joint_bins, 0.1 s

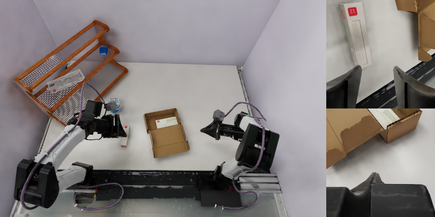R joints -22 88 40 -57 -72 -104, 233 -237 86, 30 91 -29, 95 -31 0, 0. L joints -13 63 36 -34 29 -18, 198 162 92, 32 -58 -75, -16 -81 56, 48. Camera -184 1 969, 52 -4 -85, 0 -100 5

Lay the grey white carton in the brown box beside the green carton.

128 128 128 128 128 128 0 113 131 132 125 110 121 140
